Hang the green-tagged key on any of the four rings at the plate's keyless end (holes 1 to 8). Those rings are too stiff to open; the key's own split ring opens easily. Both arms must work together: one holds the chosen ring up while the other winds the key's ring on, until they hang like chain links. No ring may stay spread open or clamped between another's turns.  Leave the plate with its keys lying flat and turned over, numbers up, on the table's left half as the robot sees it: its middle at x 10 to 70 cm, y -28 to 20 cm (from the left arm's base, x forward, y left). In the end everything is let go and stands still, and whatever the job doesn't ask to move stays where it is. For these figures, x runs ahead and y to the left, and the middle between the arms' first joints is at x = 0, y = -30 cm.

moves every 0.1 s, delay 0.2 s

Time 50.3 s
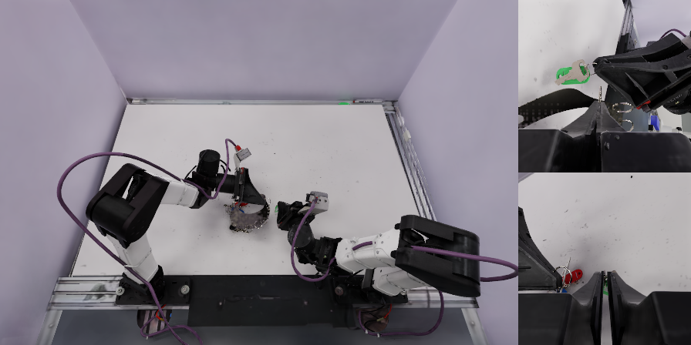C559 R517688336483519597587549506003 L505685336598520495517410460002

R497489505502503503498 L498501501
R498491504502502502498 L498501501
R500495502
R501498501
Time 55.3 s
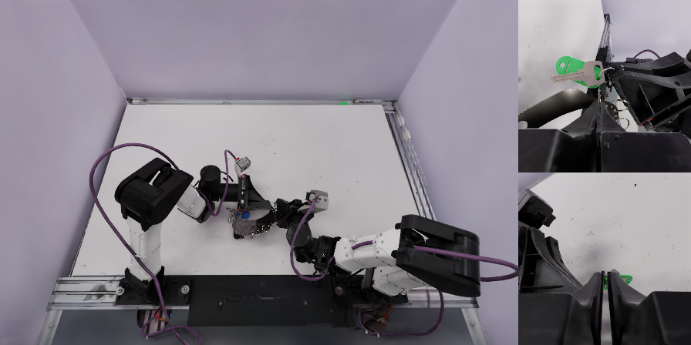C559 R516685337484517597586551505003 L509690334599511502512402486002

L501489501
L501488500
L501488500
L501489500
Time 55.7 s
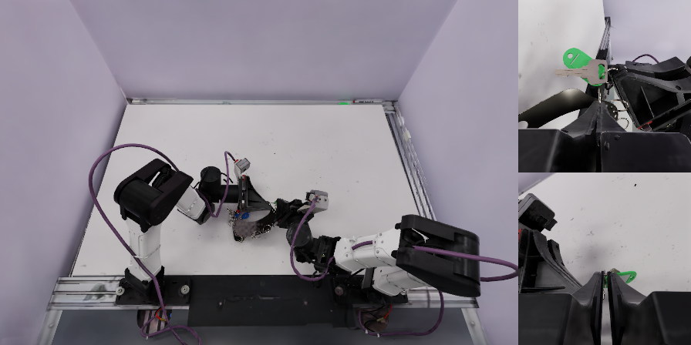C559 R516685337484517597586551505003 L509690334599513503513401490002

L501490500
L501493500
L501495501
L501496501
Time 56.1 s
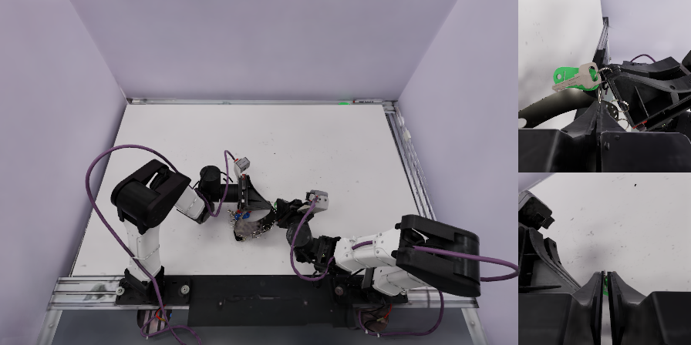C559 R516685337484517597586551505003 L509689334599512503513401490002

L501498501
L501498501
L501498501
L501498501
L501498501
L501498501
L500498501
L500498501
hold
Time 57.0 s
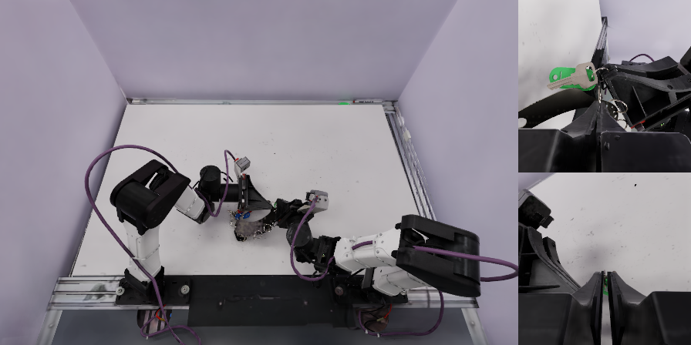C559 R516685337484517597586551505003 L509688334599512503512401489002

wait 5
L501499501
L503499501
L504499501
L505499501
L505498501
L504499502
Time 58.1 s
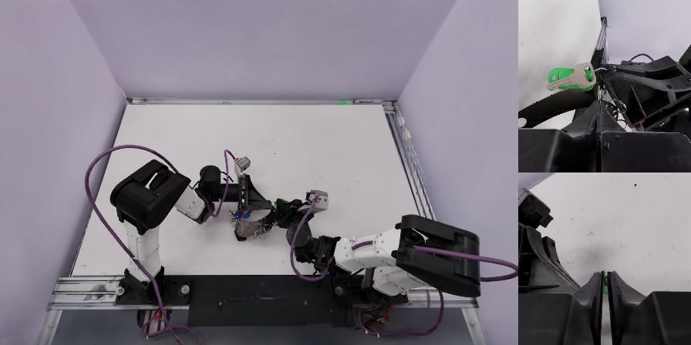C559 R516685337484517597586551505003 L509688333599511503512401489002

L504499502
L504499502
L504498502
L504499502
L503499501
R498502500 L502500500
R497502499
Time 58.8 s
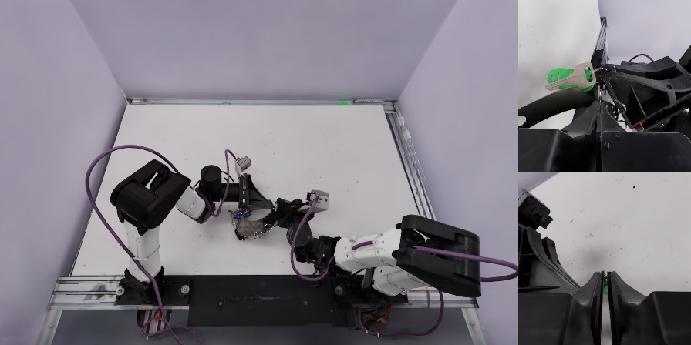C559 R516684338486516598586551504003 L510687334599511503512401488002

R497502499
R497502499
R498501500
R498501500
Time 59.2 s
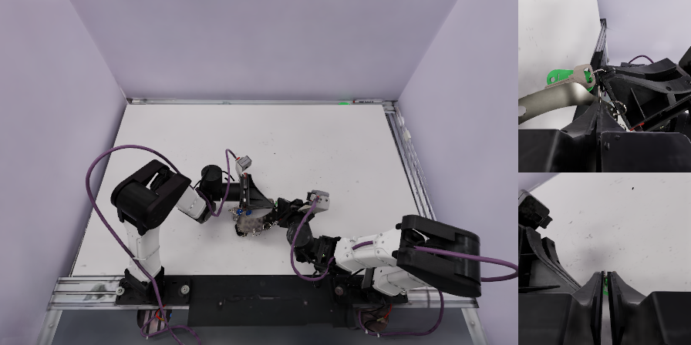C559 R517684338486516598586551504003 L510687334599511504512401488002

R498501500
R498501499 L501501500
R498501499 L502501500
R498501499 L503501500
R498501500 L504501500
R498501500 L504501500
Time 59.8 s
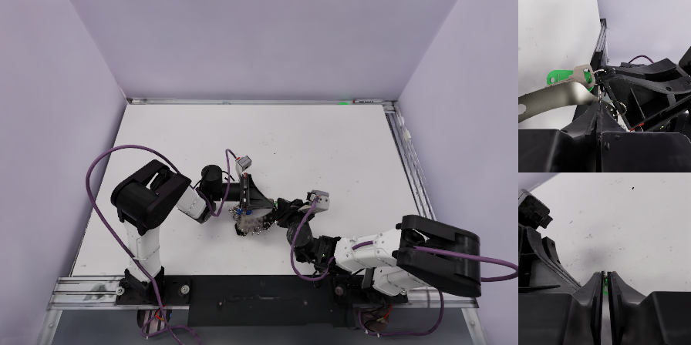C559 R517684338486516598586551504003 L510687334599511504512401488002

R498501499 L504501500
R498501499 L503500500
R498501499 L503501500
L503501500
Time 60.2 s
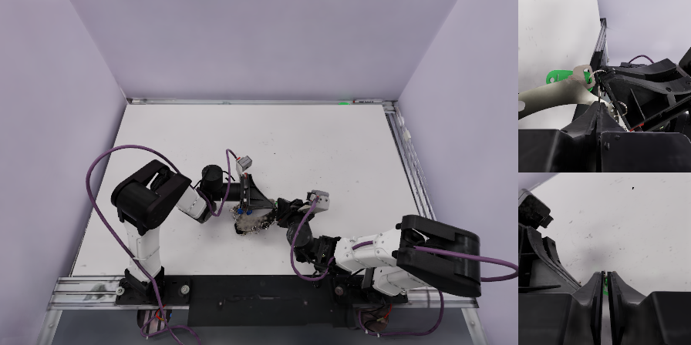C559 R517684338486516598586551504003 L511687334599511503512401488002

L502501499
L502500499
hold
hold
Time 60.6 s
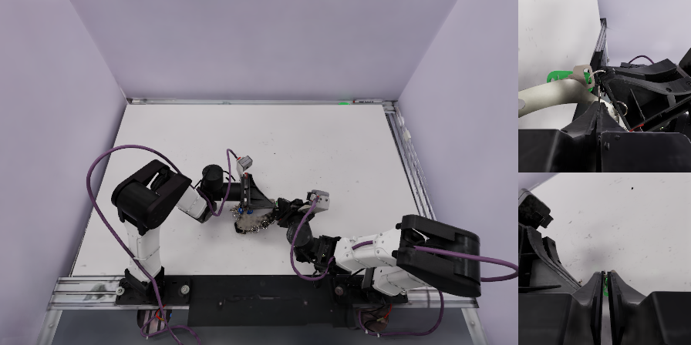C559 R517684338486516598586551504003 L511687334599512503512401489002

hold
R498501499
R498501499
hold
R498501499
R498500499
L503500499
L504500499
R498500499 L505501499
R498500499 L506501499
R498500499 L505500499
R497500499 L504500499
R496499499 L504499499
R496499499 L504499499
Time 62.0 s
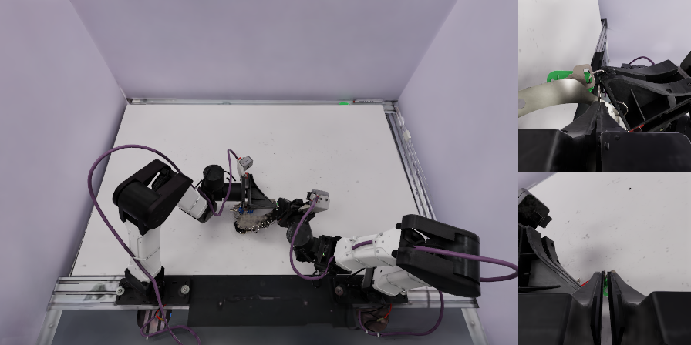C559 R517685338487516598587549503003 L511688334599512504512401489002

R496499499 L504499499
R496499499 L504499499
R496499498 L504499499
R496499498 L504499499
R496499498 L504499498
R496499498 L504499499
R496499498 L504499499
R496499498 L504499499
R496499498 L504499498
R500500499 L504499499
R503501500 L504499498
R506502500499498502498 L504499498
R508502500498497502498 L503499498
R507500498496495503498 L502498495498499500500
R507499498493493503498 L501497493495496500500
R508500496491493503498 L500498490492494501500
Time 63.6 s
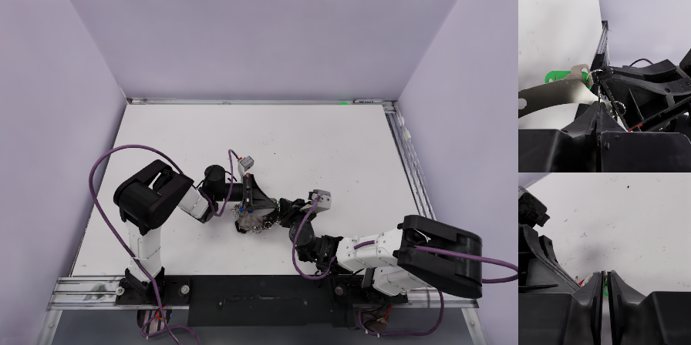C559 R519686338485518597587550504003 L512688334599512504513401489002

R508501495490493504498 L497498488491492502500
R507503492489493504498 L494499486490491503500
R507504491489493503498 L492500486490491504500
R507505492492496502498 L492502491492493503500
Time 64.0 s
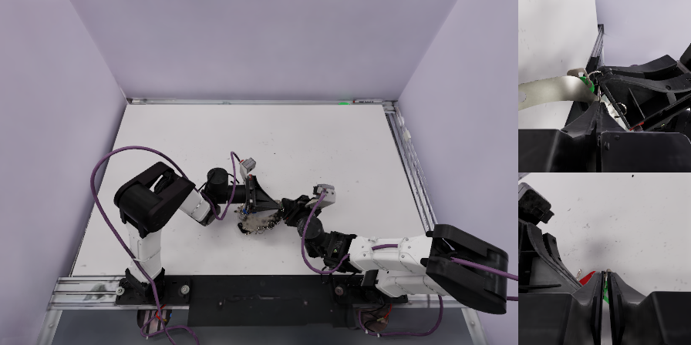C559 R520685337476525594585552508003 L515687332599512508513401495002

R507505492492497501498 L491503493492493504500
R507506492492498501498 L490504494492492504500
R507505493493498500498 L489504495492492504500
R507503494494499500498 L489502497493491503500
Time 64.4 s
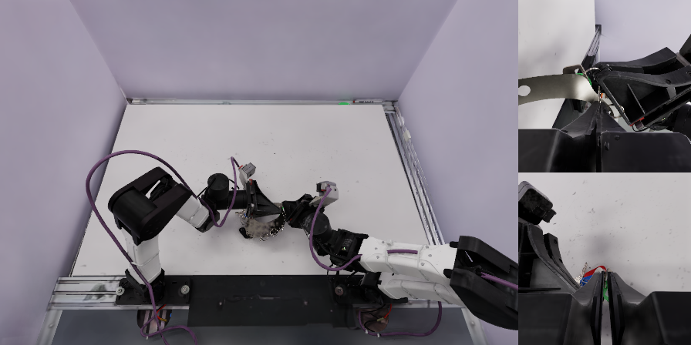C559 R520685335468531590582556510003 L515686328598515510515401502002

R508503495495500500498 L489502499494492503500
R508503497496501499498 L489502501495492503500
R508501500498502499498 L489501503497493502500
R507501502499503499498 L488501506499494502500
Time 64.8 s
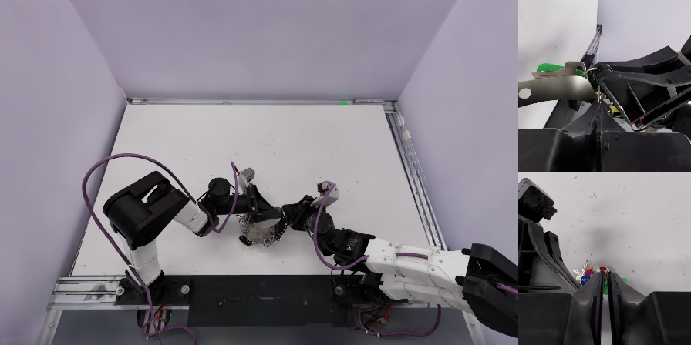C559 R520686332463536586581558510003 L516686326598518512517402509002

R507501503500504498498 L488502506500494501500
R507501503500504498498 L488501507500494501500
R507500503500504498498 L488501506500495501500
R507499503500504499498 L490500505501496501500
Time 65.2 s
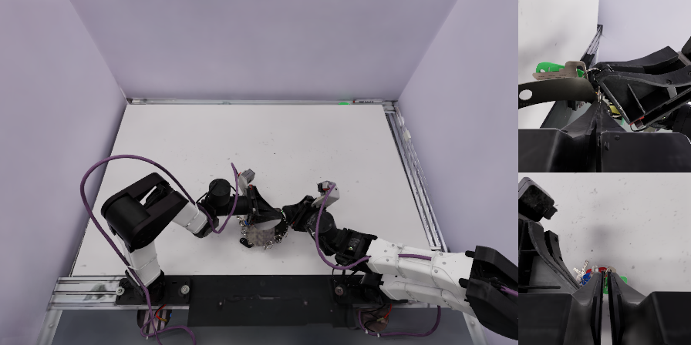C559 R520686332462537585581558511003 L516686325597519513518402511002

R506497504501504499498 L492500505
R505496504502504500498 L494502504
R503493505503504502498 L497505499
R502491506503504502498 L499506496
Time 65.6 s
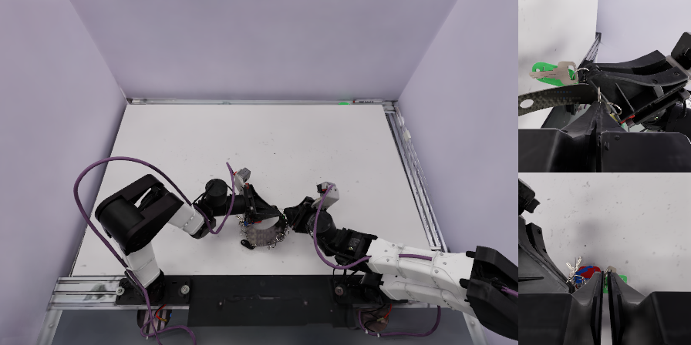C559 R521688331463541583582556509003 L514685327597519518517402511002

R501492505503503502498 L500506496
R500493504503502502498 L500505496
R499495503 L500505496
R498496502 L500505496
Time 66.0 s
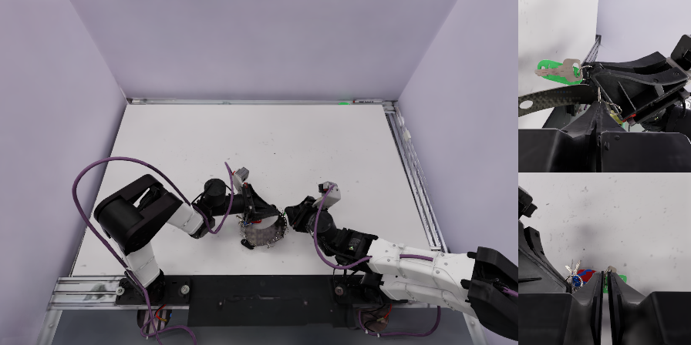C559 R522687332465540585582556508003 L513685327596519519517402511002

R498497501 L500504497
L500504497
L500504497
L500504498
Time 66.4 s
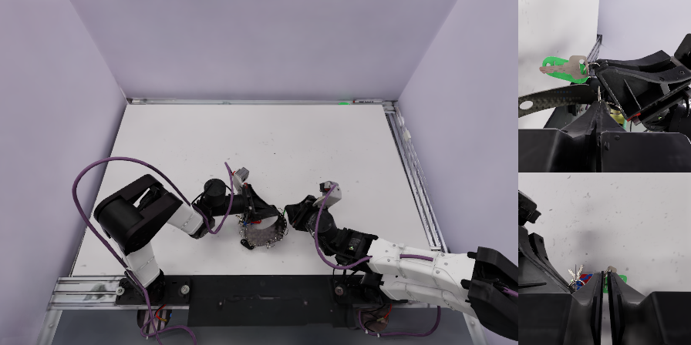C559 R522686332466538586582557508003 L513685327596519519517402510002

R500502499 L500503499
R500503499 L500503499
R500503499
R500503499
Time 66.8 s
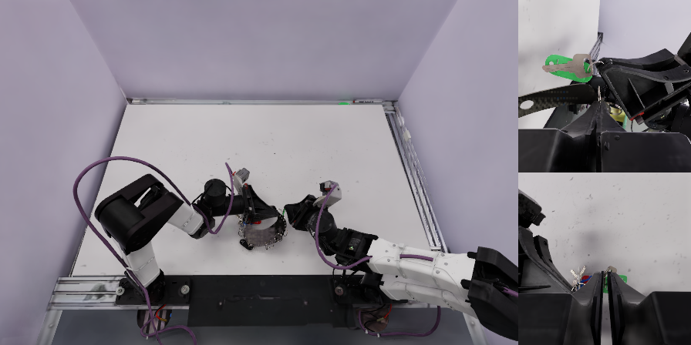C559 R521685333465537586581558508003 L513686327597519517518402510002

R500503499
R500503499
R500503499
R500502499
R500502499
R500502499
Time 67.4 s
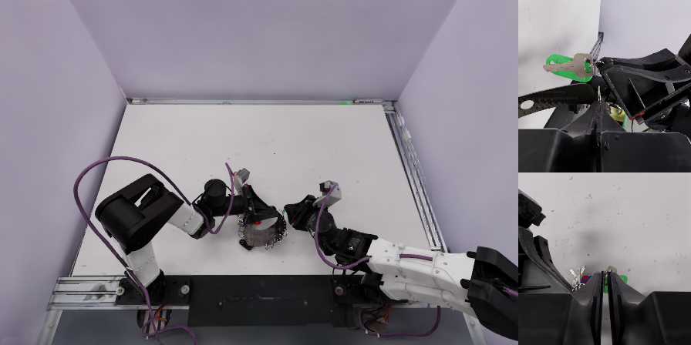C559 R521686333465537586581558508003 L513686327597520517518402510002

R500502499
L503500502
L505500503
L507500504
L508499506
L510497507
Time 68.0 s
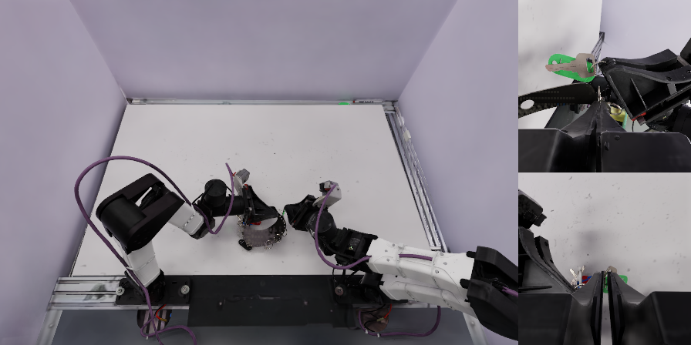C559 R521686333465537586581558508003 L513687327596520517519402511002

L511495507
L510493507
L508491507502499498500
L508491507502498498500
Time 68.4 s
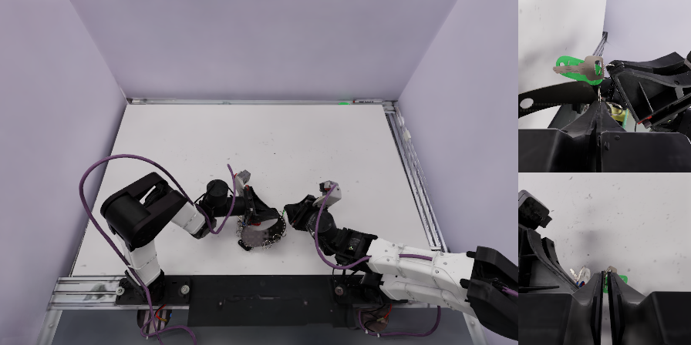C559 R521686333465537586581558508003 L514689327596522516520403513002

L507491507502498497500
L507491506502498498500
L504493505
L502495504
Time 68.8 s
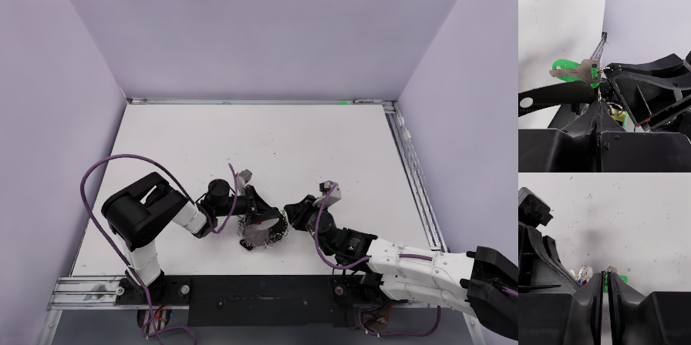C559 R521686332465537586581558508003 L515688327596521517520403512002

L501496502
L500497501
L500497500
L500497500
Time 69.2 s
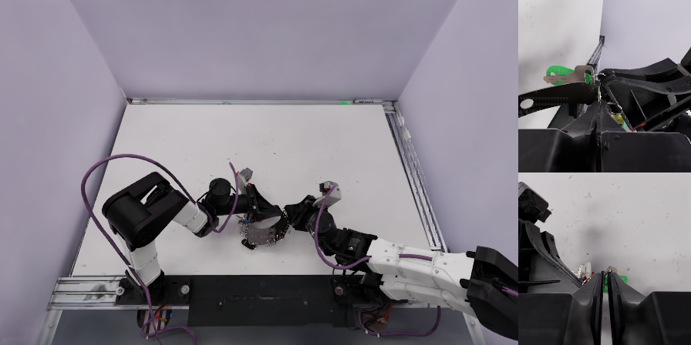C559 R521686332465538586581558508003 L516688328596521518519403512002

L500497500
L500497500
L500498500
L500498500
L500497500
L500498500
L500498500
L501498500
L502498500
L503499500
L503499500
L503500500
L504501500
L504501500
L504501500
L504500500
L503501501
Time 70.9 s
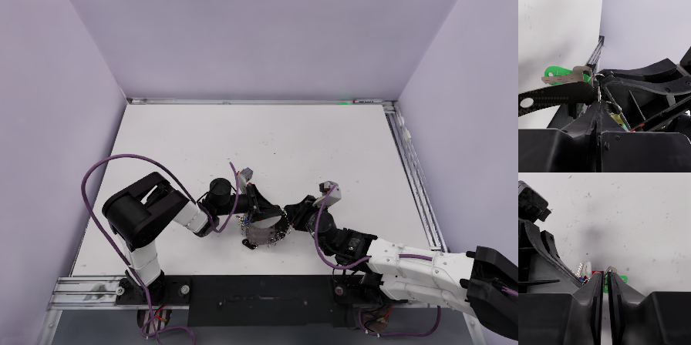C559 R521686332465538586582557508003 L516687328596521518519402512002

L503501501
L502501501
L502501501
hold
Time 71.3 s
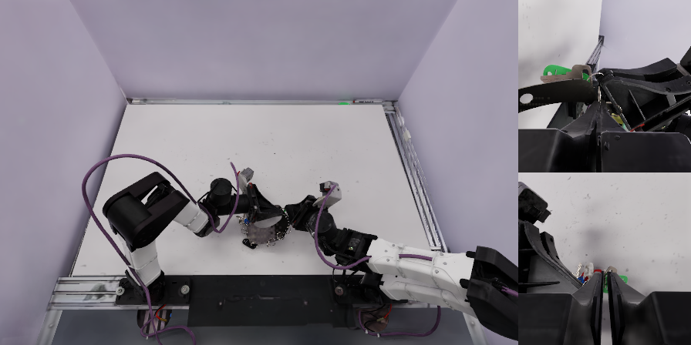C559 R522686333466537586582557508003 L516687328596520518519402512002

hold
hold
hold
hold
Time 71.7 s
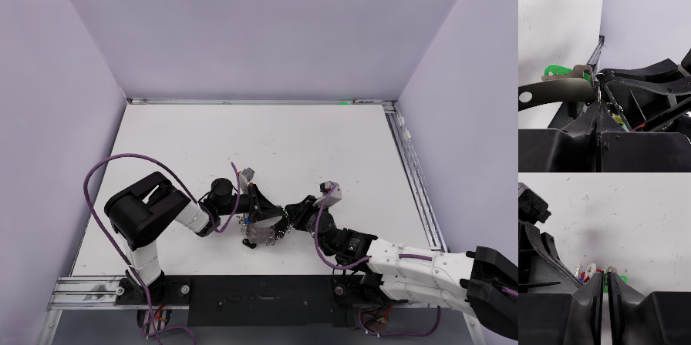C559 R522686333467537587582557507003 L517688328596520518519402511002

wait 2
L501501500
L502501501
L503502501
R499498499 L502501501
R498498499
R498498499
R498498500
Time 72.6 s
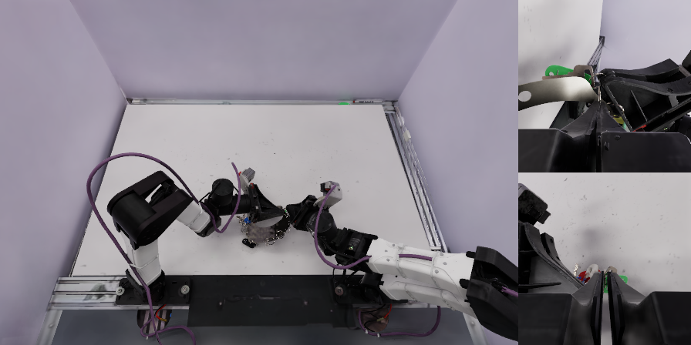C559 R523687333467538587582556506003 L517688328596520518519402511002

R498498500
R498498500
R498498500
R498498500
R498498500
R498498500
R498498500
R498498500
R498498500
R498498500 L501501500
R498498500 L502502500
R498498499 L502502500
R498498499 L502503500
R498498499 L501502500
R498497499 L501502500
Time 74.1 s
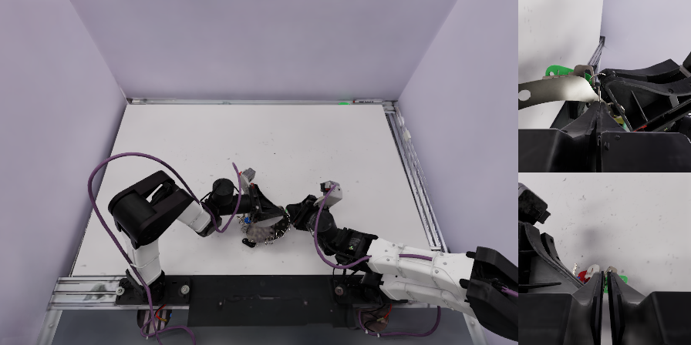C559 R523687333468538587583556506003 L518688328596520518519402511002

R497497499
R497497499
R497497500
R497497500
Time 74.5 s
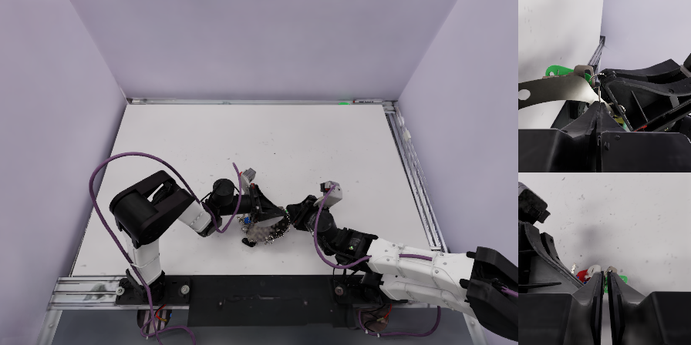C559 R523687333468538586583555506003 L518689328596520517519402511002

R497497499
R497497499
R497497500
R497497500
R497497500
R497497499
R497497499
R497497500 L501500500
R497497500 L502500501
R497497500 L502500501
R497497500 L503499501
R497497499 L502499501
R497497499 L502499501
R497497499 L502499501
R497497499 L502499501
R497497499 L502499501
R497497499 L502499501
R497497499 L502499501
R497497499 L502499501
R497497499 L502499501
R497497499 L502499501
R497497499 L502499501
R497497499 L502499501
R497497499 L502499501
R497497499 L503499501
R497497500 L504499501
R496497499 L505499501
R496497499 L505499502
R496497499 L505499501
R496497499 L504499501
R495497499 L504498501
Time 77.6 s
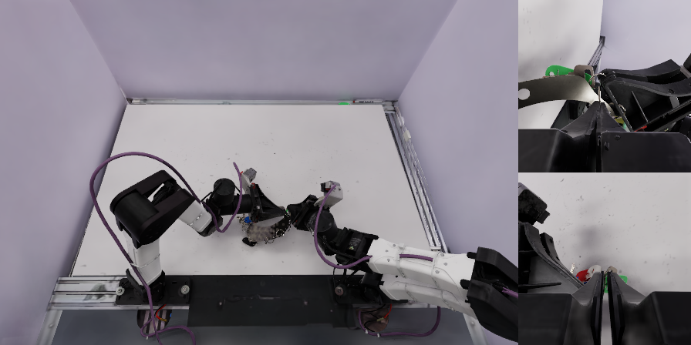C559 R524687333468538587583555506003 L518689328596520517519402511002

R495497499 L504498501
R495497499 L504498501
R495497499 L504498501
R495497498 L504498501
R495497498 L504498501
R495497498500499503498 L504498501
R495497498500499503498 L504498501
R495497498500499503498 L504498501
R495497498500498503498 L503498501
R494497498500498503498 L503498501
R494497498500498503498 L502500500
R494497498500498503498 L501502500
R494497498500498503498 L499503500
R494497498500498503498 L498505500
R494497498500498503498 L497505501
R494497498500498503498 L496506501
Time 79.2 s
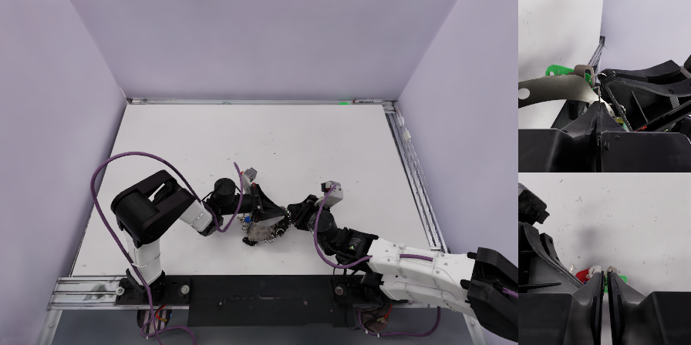C559 R524687333469538587584555506003 L519689329596520517518402511002

R494496498500498503498 L495507502
R494496498500498503498 L494507503
R493496498500498503498 L494507504
R493496498500498503498 L493508505
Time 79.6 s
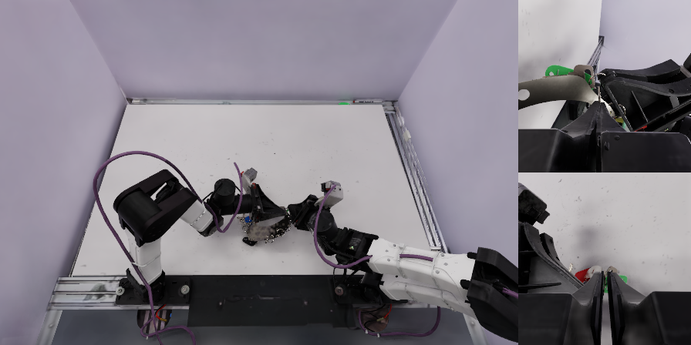C559 R524687333469539587584554506003 L519689329597519517517402511002

R493496498500498503498 L493508504
R493496498500498503498 L493508504
R494496498500498503498 L494508504
R494496498500499503498 L494508504
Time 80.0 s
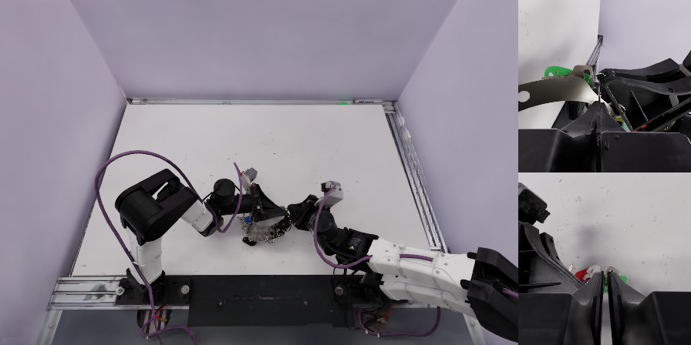C559 R524687333469539587584554506003 L519689329597518517517402510002

R494496499500499503498 L494508504
R495496499500499503498 L495508503
R495496499500499503498 L495508503
R495496499 L496508503
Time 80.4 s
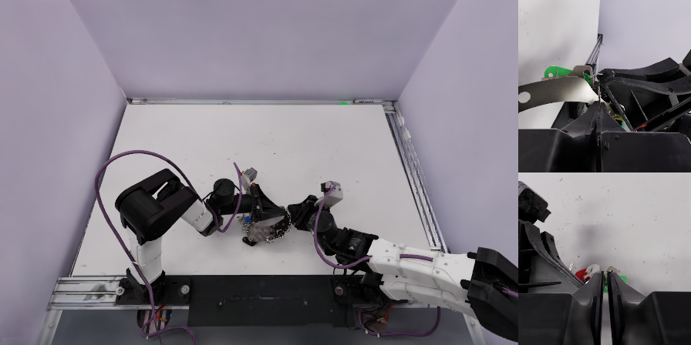C559 R524687333469539587584555506003 L519689329597518516516402510002

R495496499 L496508503
R496496500 L497507502
R496497500 L497506501
R496497500 L497506501
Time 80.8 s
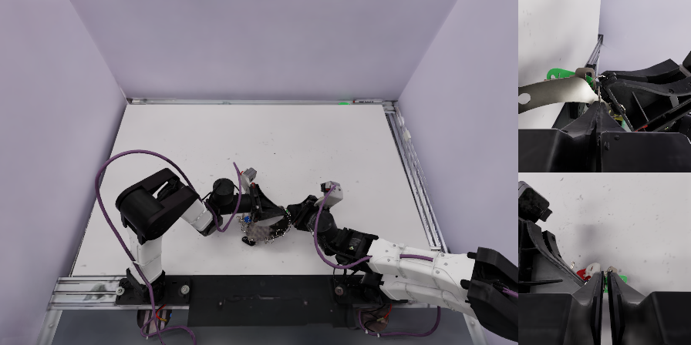C559 R524687333468539587583555506003 L518689329597518516517402510002

R497497500 L497506501
R497496500 L498506501
R497497500 L498506501
R497496500 L498506501
R497497500 L498506501
R497497500 L498506501
R497497500 L498506501
R497496500 L498506501
R497497500 L498506502
R497497500 L497506503
R497497500 L497507503
R497496500 L497507504
R497496500 L498507504
R498496501 L498506504
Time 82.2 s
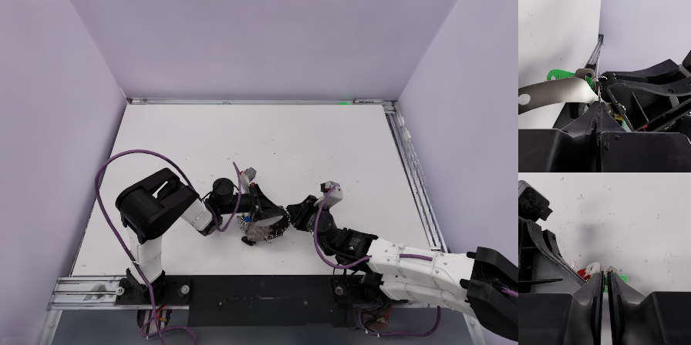C559 R523687333468539586583555506003 L518689329597518516517402510001

R498496501 L499506502
R498496501 L499506501
R498496501 L499506499
R498496501 L499506497
R498496501 L499506496
R498496501 L498506496499498502500
R498496501 L498506496499498502500
R498497501 L499506495499498502500
R498497501 L499506495499498502500
R498497501 L499507495499498502500
R499497501 L499507495499498502500
R499497501 L499507495499498502500
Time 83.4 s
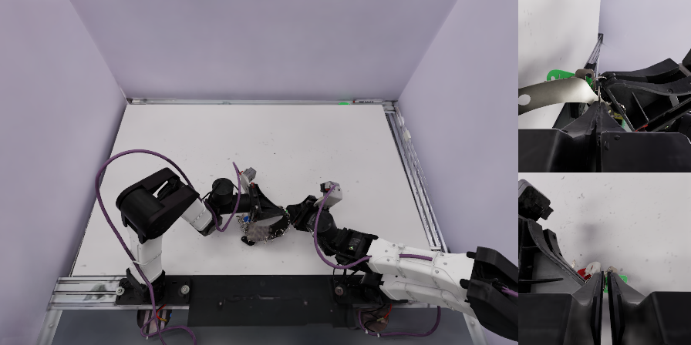C559 R523687333468539586583556506003 L518689329597518515516402510001

R499497501 L499507495499498502500
R499497501 L499507495499498502500
R499497501 L499507495498498502500
R499497501 L499507495498498502500
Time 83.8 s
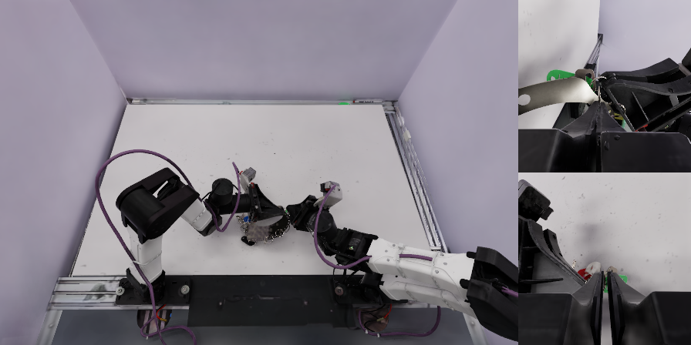C559 R523687333468539586583556506003 L518689329597517516516402510001

R499497501 L499507495498498502500
R499497501 L499507495498498502500
R499498501 L499507495498498502500
R499497501 L499507495498498502500
R499498501 L499507495498498503500
R499498501 L500507494498498503500
R499498501 L500507493498498503500
R499498501 L500507493498498503500
R499497501 L500507492498498503500
R499497501 L501507491498498503500
R499498501 L501507490498498503500
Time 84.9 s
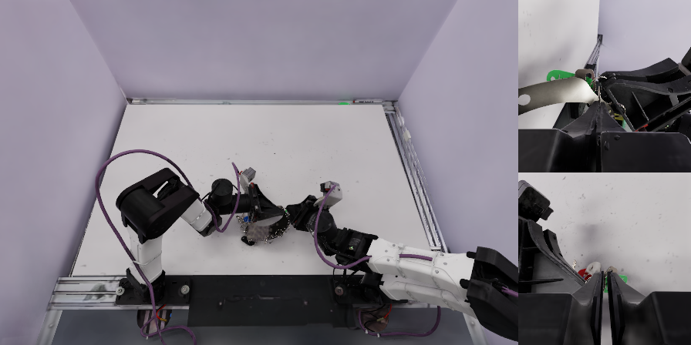C559 R523687333467539586583556506003 L518689329597517516516402509001

R499498501 L501507491498499503500
R499497501 L501507491497499503500
R499497501 L501507491497499503500
R499497501 L501507491497499503500
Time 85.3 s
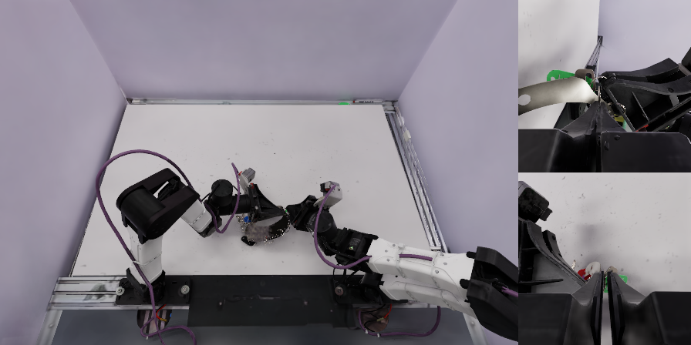C559 R523687333467539586583556506003 L518689329597517517516402509001

R499497501 L501507491497499503500
R499497501 L501507491497499503500
R499497501 L501507491497499503500
R499497501 L500507491497499503500
R499497501 L501507491497499503500
R499497501 L501507491497499503500
R499497501 L501507491497499503500
R499497501 L501507491497500503500
R499497501 L500507491497499503500
R499496501 L500506492497499503500
R500495501 L500506492497500503500
R500494501 L500506493497500503500
R501494501 L500506494497500503500
R501493501 L500506494497499503500
R502492501 L500506495497499503500
R502491502 L500506496497499503500
R502490502 L500506497497499503500
R502491503 L499506498497499503500
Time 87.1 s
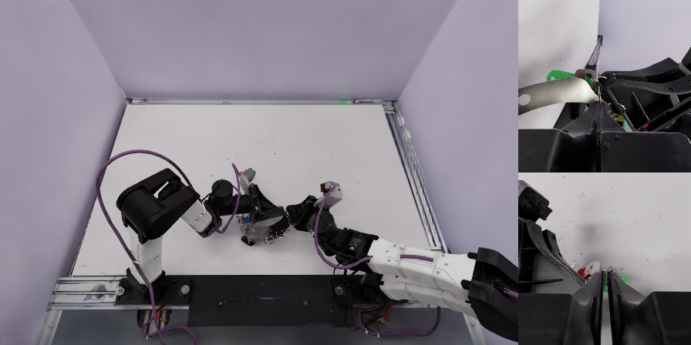C559 R523687332467539586583556506003 L518689329597517517516402509001

R502491503 L500506498497499503500
R502491504 L500507499497498503500
R502491504 L500507499497498503500
R502491504 L499507499497498503500
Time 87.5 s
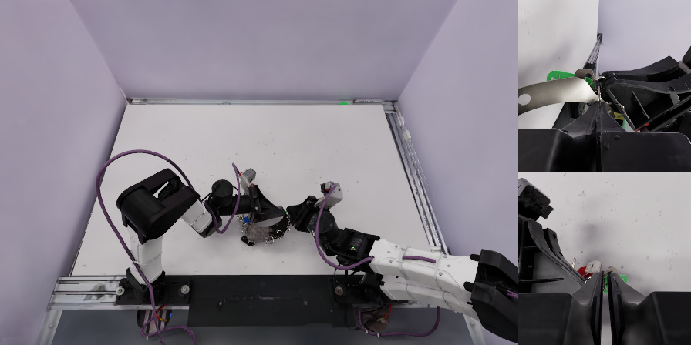C559 R523687332466539586583556507003 L518689328597517516515402509001

R501492504 L499507499497498503500
R501493505 L499508499497498503500
R501494504 L499509499496498504500
R501494504 L499509499496498504500
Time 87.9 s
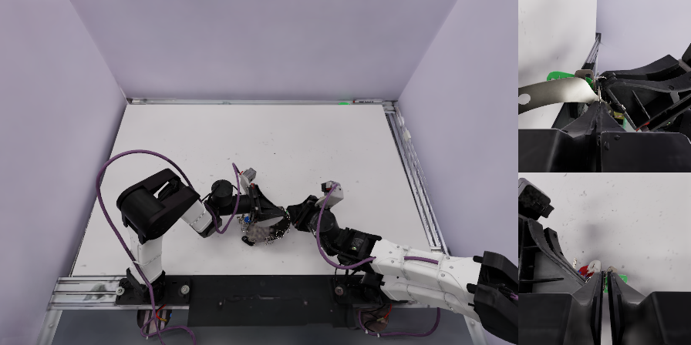C559 R523686332466540585582556507003 L518688328598515516514401508001

R501495504 L499509499496498504500
R501495504 L499510499496498504500
R500496503 L499510499496498504500
R500496503 L499510499496498504500
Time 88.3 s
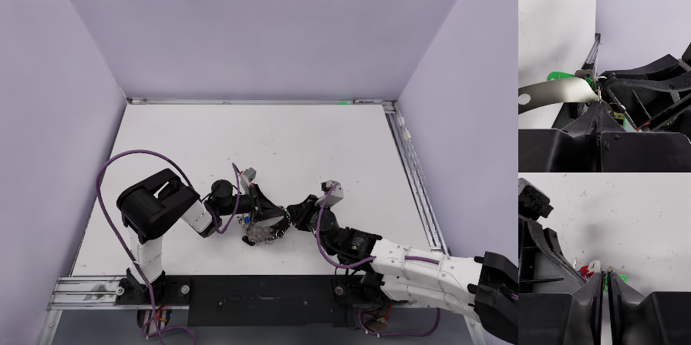C559 R523686332466540585583556507003 L518688328598515516514401507001

R500496503 L499510498495498504500
R500496503 L499510498495498504500
R500496502 L499511498495498505500
R500497502 L499511498496498505500
R500497502 L499511498496498505500
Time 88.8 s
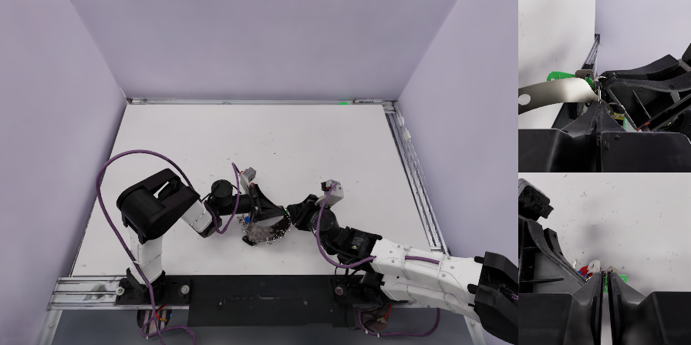C559 R523686332466540585583556507003 L518688328598515516514401507001

R500497502 L499511498496498505500
R500497502 L499511498496498504500
R500497502 L499511498496499504500
R500498501 L499511497496499505500
L499511497495499505500
L499512496495499505500
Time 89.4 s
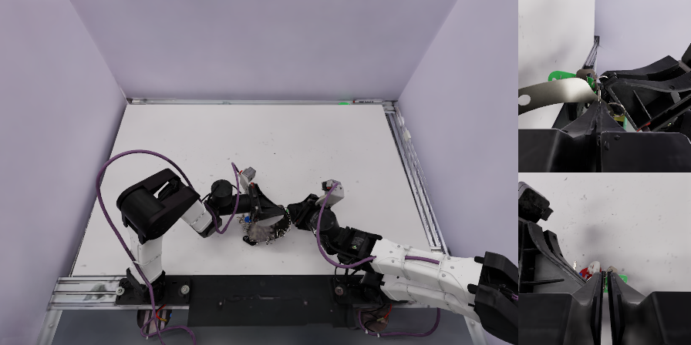C559 R524685333467539586583556507003 L518688329597515517513401507001

R499499502 L499512496495499505500
R499499504 L499512496495499505500
R499498505 L499512496495499505500
R499498507 L499512496495500505500
R498498505 L499511495495500505500
R498498504 L499512494495501505500
